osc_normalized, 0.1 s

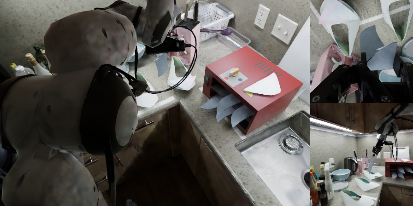R 700 -89 306, 37 8 -93, -14 99 2, 44. Camera -11 -174 862, 60 13 -79, 8 -99 -10

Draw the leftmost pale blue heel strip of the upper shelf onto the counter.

[0.077, 0.039, -0.030, 0.007, -0.020, -0.003, 0.89]
